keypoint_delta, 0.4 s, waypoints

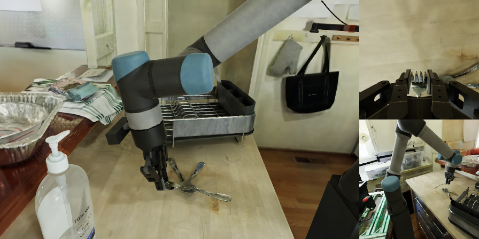R -28 392 465, 23 97 -4, 19 0 98, 25. Camera 461, 2 44 90, 100 -4 0

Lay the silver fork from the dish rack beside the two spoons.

R500527501507500523497500475
